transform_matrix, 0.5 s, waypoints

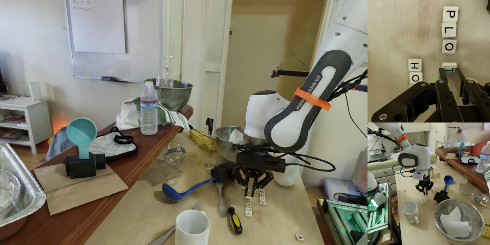R 363 -107 30, -1 1 -100, 100 1 -1, 17. Camera 416 598 514, 24 -91 -34, -96 -27 4
matrix: -0.014 1.000 -0.010 0.363 1.000 0.014 0.007 -0.107 0.008 -0.009 -1.000 0.030; gripper: 0.017

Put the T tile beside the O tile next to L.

matrix: -0.014 1.000 -0.007 0.363 1.000 0.014 -0.001 -0.107 -0.001 -0.007 -1.000 0.021; gripper: 0.007
